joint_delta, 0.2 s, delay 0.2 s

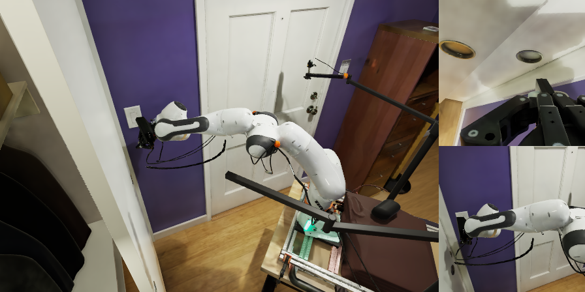R joints 17 47 -10 -65 41 151 91, 897 191 305, 62 35 -71, 77 -42 47, 0. Camera 50 852 1095, 38 -69 -62, -88 -48 0

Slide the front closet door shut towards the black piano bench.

R416471626384665448472500
